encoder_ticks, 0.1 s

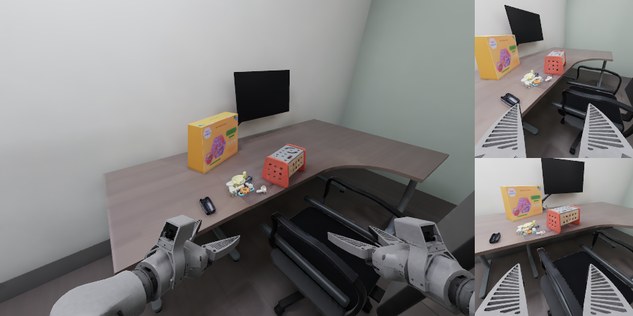R joints -92 -5 35 -163 18 -60 26, 424 -301 209, 88 15 -45, 17 -99 0, 119. L joints 88 15 0 -163 -6 56 -16, 434 81 208, 81 -43 -40, -47 -88 0, 119. Base. Head 0 27. Camera 41 24 650, 89 0 -46, 0 -100 0
1006,1993,2450,188,2255,1364,2345,119,3048,2217,2051,190,1979,2688,1863,119,0,0,2048,2048,2357

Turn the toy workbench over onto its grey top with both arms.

1006,1993,2450,188,2255,1364,2345,119,3048,2217,2051,190,1979,2688,1863,119,9,3,2048,2048,2357
